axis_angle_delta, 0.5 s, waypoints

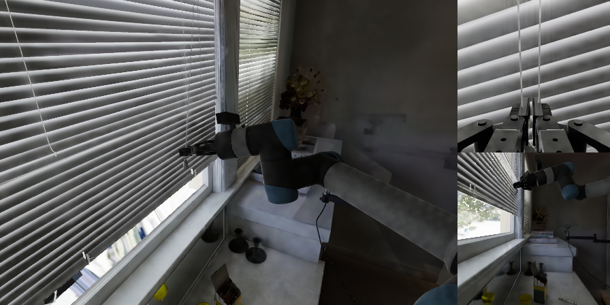R 631 -46 603, 93 20 -30, 10 -95 -31, 3. Camera 193 433 881, 48 -78 -40, -85 -53 0

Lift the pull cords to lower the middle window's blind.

position: 0.5 -2.9 1.5; rotation: -0.99 0.05 0.10 2.4; gripper: 0.0
